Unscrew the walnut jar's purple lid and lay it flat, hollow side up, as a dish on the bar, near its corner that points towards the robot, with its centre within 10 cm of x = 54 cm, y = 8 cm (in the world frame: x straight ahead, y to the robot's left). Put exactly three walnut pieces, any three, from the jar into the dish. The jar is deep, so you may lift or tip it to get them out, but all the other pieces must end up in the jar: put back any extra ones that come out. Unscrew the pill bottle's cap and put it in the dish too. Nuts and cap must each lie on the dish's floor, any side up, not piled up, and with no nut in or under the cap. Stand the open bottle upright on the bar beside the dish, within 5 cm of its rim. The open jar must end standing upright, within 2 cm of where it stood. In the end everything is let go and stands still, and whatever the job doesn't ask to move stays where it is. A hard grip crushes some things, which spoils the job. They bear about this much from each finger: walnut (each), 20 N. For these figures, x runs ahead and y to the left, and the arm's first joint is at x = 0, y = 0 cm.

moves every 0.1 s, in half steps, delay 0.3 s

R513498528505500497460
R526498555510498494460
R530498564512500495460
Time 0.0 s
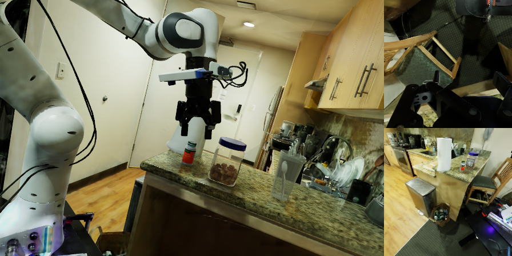C510 R510538424519597486433523570088e389474382

R537496577516500496460
R543494585516500494460
R549490592519500493460
R539490575514502495460
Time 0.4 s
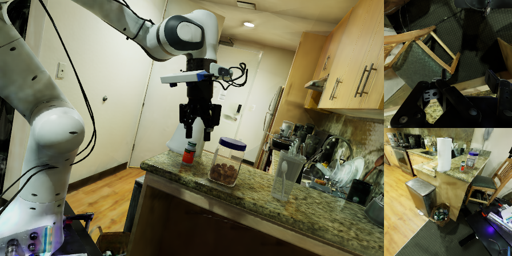C510 R513539431522597491432522570058e392473383

R541490576514502495461
R544490581516502494470
R547488592519502493480
R539490575514502495488
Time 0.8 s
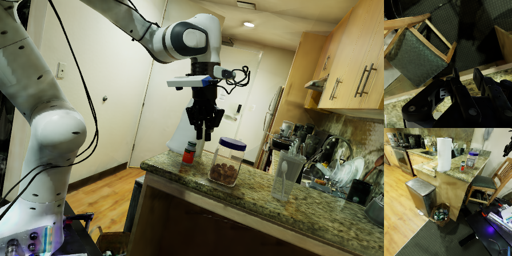C510 R518538442525597498432519571021e397470385

R541492578514502495500
R544490583516500494500
R549490592519500493500
R540492573514500495500
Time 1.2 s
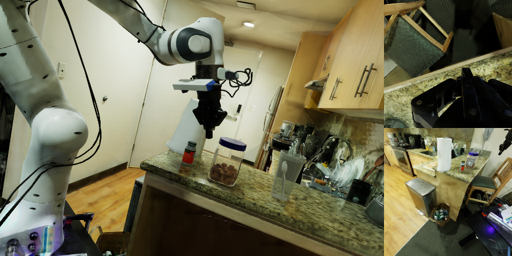C510 R523538453528596505432516572000e403468388

R541492576514502495500
R544490581516502494500
R549488592519502493500
R539490575516500496500
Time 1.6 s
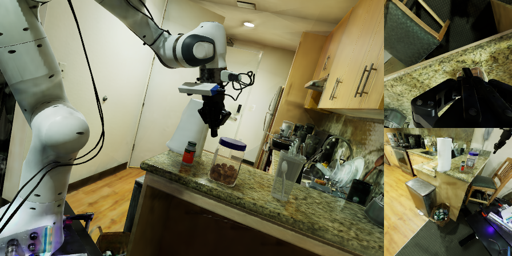C510 R528537464531594512432513572000e408466391

R541492578516500496500
R546492583516500494500
R549490592519500493500
R542492574514502495500
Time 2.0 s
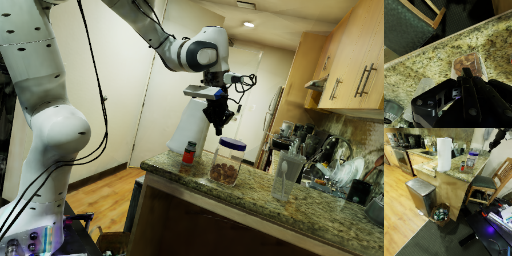C510 R533537475534592520432510573000e414464396

R543492576514502495500
R546490581516500494500
R549490586518500495500
R542492574514500495500
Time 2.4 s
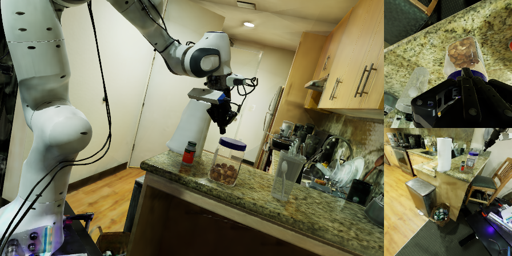C510 R538536486537589526432507573000e419463400

R540494565512500495500
R536492556511500497500
R532492550509500496500
R530492543509500496500
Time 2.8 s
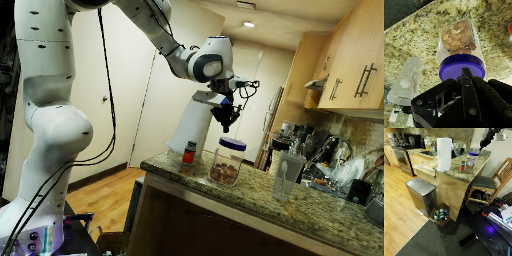C510 R543536496539586533432503573000e424463405

R525492538507500496500
R522492533507500498500
R518492524
R516492523507498498500
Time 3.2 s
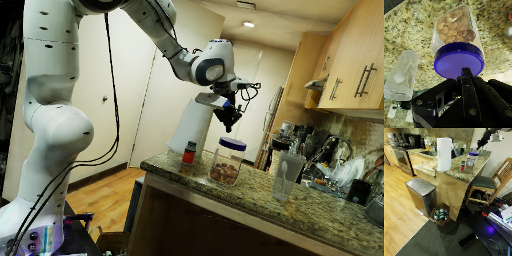C510 R546536502541584536432502573000e427463409

R516492523507498498500
R516492523505498497500
R516494523
R516494519
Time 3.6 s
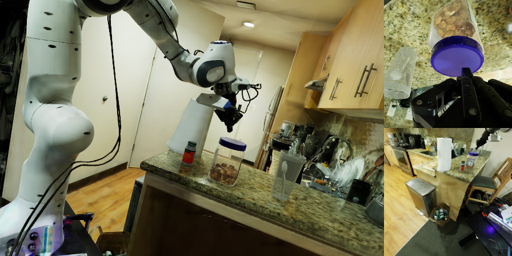C510 R547535505541583537432500574000e429463411

R515494514
R512494510
R510494509
R510494509
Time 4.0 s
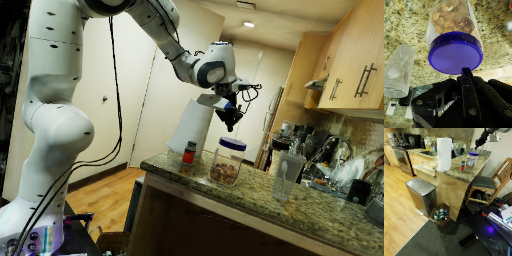C510 R548535507541583538432501573000e430463412

R510494509
R509494507
R505498504
hold
hold
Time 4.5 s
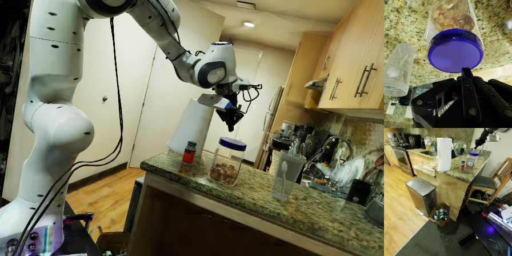C510 R549535508542582539432500573000e430463412

hold
hold
hold
hold
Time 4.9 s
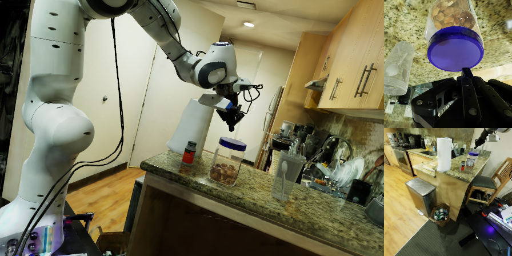C510 R549535508542582539432500573000e431464413

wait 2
R488514499
R480526499
R473534499
R474538497
R474536495
R478532496
R479528494
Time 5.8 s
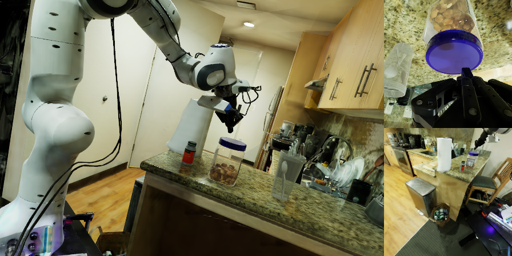C510 R548538508542582539431500572000e431464413

R483520495
R485518496
R487520496
R488518499
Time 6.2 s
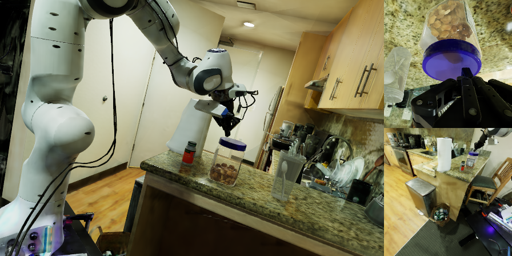C510 R547542508541582539431500572000e431464413

R488518499
R488516499
R490514499
R488514499
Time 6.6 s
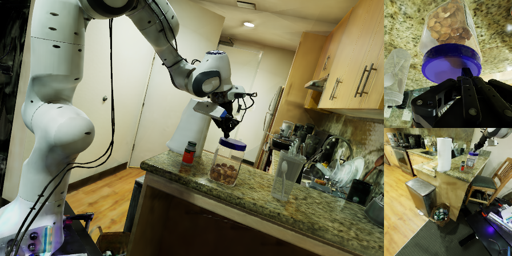C510 R546543508542582539431501572000e431464413

R488512499
R488514499
R488514499
R488512499
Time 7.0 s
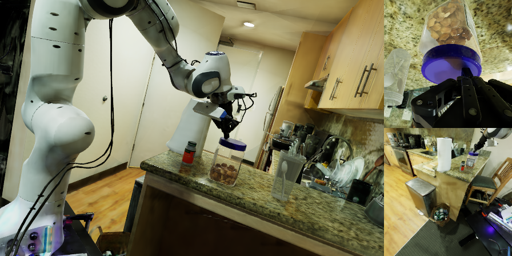C510 R546543508542582539431501572000e431464413

R488512497
R488512497
R489512495
R489512493
R491512493
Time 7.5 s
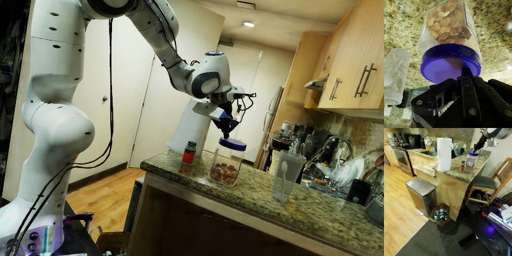C510 R546543508542581540431500573000e431464413

R494512492
R496512491
R496512491
R496512491
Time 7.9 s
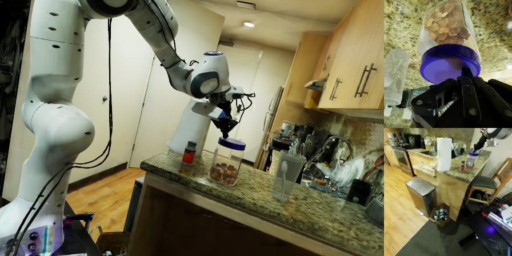C510 R545543509542581540431500573000e430463413

R496512491
R496512491
R498512491
R498512491
R497508482491486495500
R495504472484474489500
R500504463478462483500
R506502456474456480500
R513502454473452478500
R519502455473452478500
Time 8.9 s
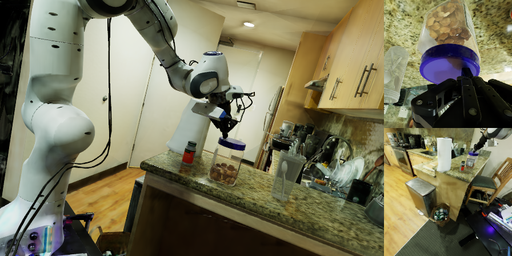C510 R545543508542581540426506567000e430463412

R524502459473450478500
R527504464473450478500
R531504471473450478500
R534504476475452479500
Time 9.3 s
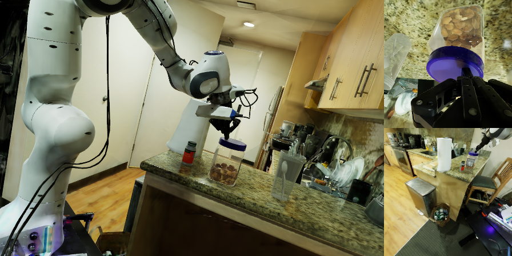C510 R547543502543581540415522547000e429463410

R536504483474452480500
R541504486474452480500
R547504494475450479500
R552504500473450478500
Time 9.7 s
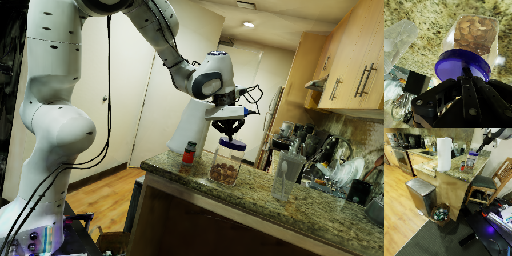C510 R550543499543581540410536523000e430463409

R557506505473452478500
R557506512473452478500
R555506517473452478500
R554506521473452478500
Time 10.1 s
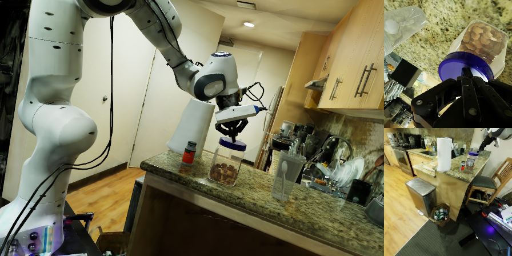C510 R553543498542581540412548497000e432464410

R551506526473452478500
R547506532473452478500
R544508535473452478500
R542508536473452478500
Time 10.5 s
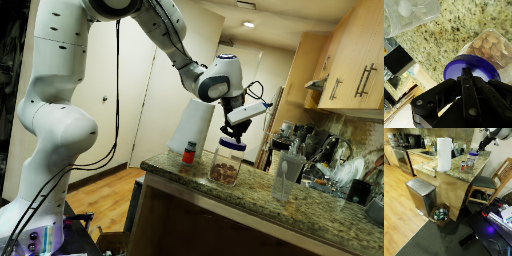C510 R558543499543581541422555471000e435464414

R536502529479464486500
R530494521486478492500
R511482511493502494500
R495468505497520495500
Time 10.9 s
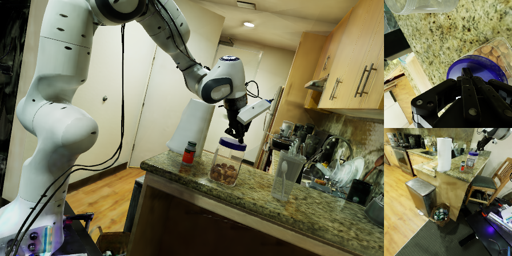C510 R561544503543581541437559449000e437465417

R479456502500534494500
R465446499505542491500
R452444495511536482537
R443446488515530477537
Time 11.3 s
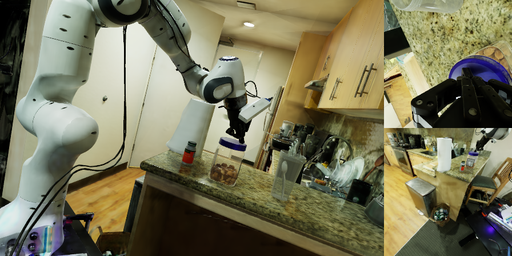C510 R561543504546582535435558451000e437465417

R437454481516524471535
R432460475516522471526
R428464474517520469517
R430464475517520469508
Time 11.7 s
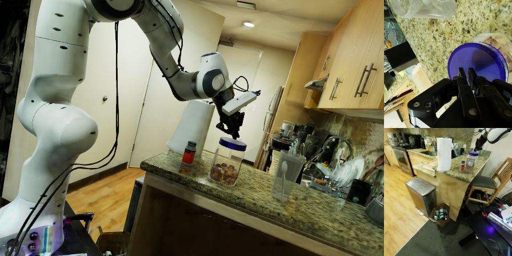C510 R553540505558576528433565464020e432464413

R442472476517518469500
R454478479517518469500
R476492481517512469500
R494498484514508473500
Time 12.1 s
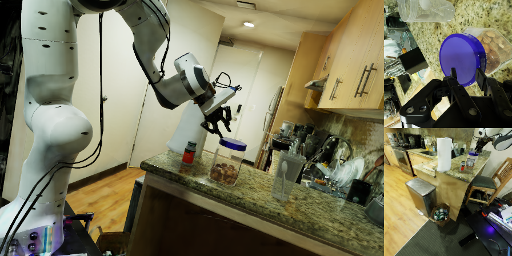C510 R541540504571566527439575475037e424463408

R508498486511506476500
R517488490509504482500
R522482496509504484500
R525480499507504483500
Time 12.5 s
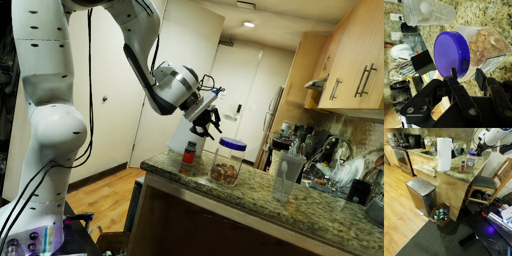C510 R535544502578556527447583481037e419463407

R527482499505504483500
R527484501505504483500
R527480501504504487500
R526478503506504487500
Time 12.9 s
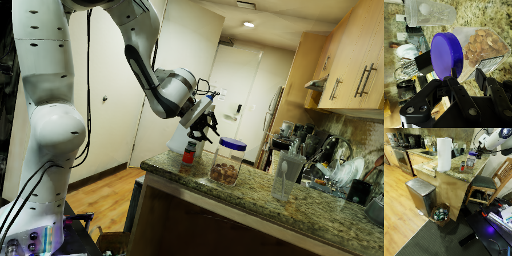C510 R534548501581551528452586484037e419463408

R526476503506502487500
R526472503504502487500
R526470503503502488500
R526466505503504490500
